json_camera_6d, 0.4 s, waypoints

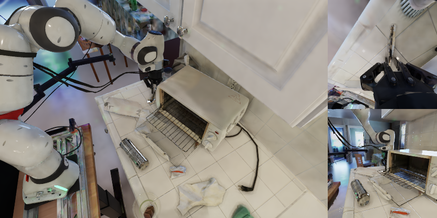R -52 -104 1020, -3 72 69, 97 19 -15, 28. Camera 755, 0 -62 -79
{"arm": {"position": [-0.052, -0.104, 1.020], "rotation": [0.245, -0.663, 0.707, 0.969, 0.194, -0.154], "gripper": 0.028}}

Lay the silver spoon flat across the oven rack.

{"arm": {"position": [-0.053, -0.104, 1.019], "rotation": [0.245, -0.663, 0.708, 0.969, 0.195, -0.153], "gripper": 0.000}}
